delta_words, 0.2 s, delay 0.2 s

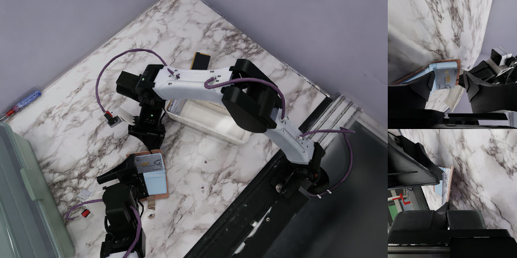R -123 706 160, -31 62 -72, -21 69 69, 0. L -174 706 109, -31 58 75, -17 -81 56, 69. Camera 752, 0 95 31, 100 0 0

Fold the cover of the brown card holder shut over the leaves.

R right 0 L right 11 up 8 near 18 tipaway 1 cw 9 tipright 2 close 1
